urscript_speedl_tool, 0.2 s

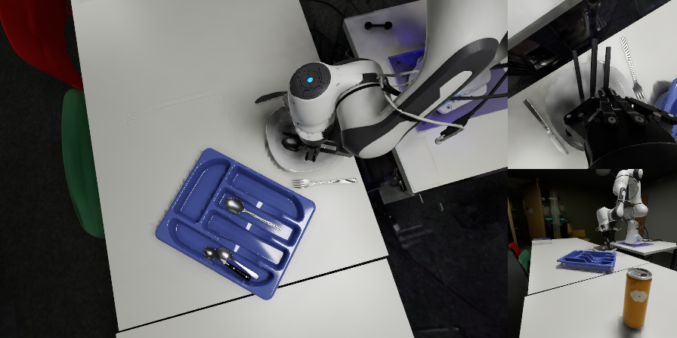R 179 769 237, 24 97 -5, -26 1 -97, 11. Camera 817, 1 97 22, 100 -1 0

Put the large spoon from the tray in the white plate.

speedl(in_tool([-0.002, 0.001, -0.001, 0.00, 0.00, 0.00]), a=5)
rq_move(255)
